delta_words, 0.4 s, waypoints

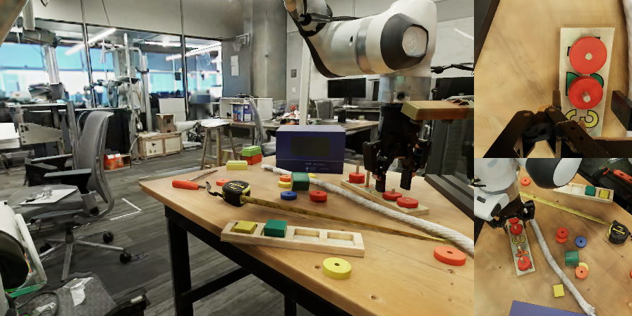R 317 195 595, 0 100 0, -97 0 -23, 52. Camera 233, 0 21 98, 100 2 0

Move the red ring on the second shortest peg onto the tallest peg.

R left 1 down 12 near 1 tipaway 0 open 1
